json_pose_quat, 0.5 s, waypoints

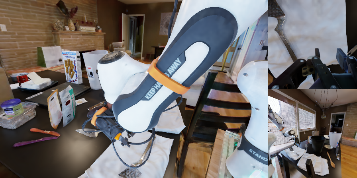R 424 165 103, 9 -30 -95, 99 -10 12, 37. Camera 155 496 483, 54 -74 -39, -80 -60 3
{"arm": {"position": [0.424, 0.165, 0.103], "rotation": [0.142, 0.738, 0.656, -0.065], "gripper": 0.037}}

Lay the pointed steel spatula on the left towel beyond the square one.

{"arm": {"position": [0.591, 0.148, 0.072], "rotation": [0.000, 0.879, 0.477, -0.003], "gripper": 0.036}}
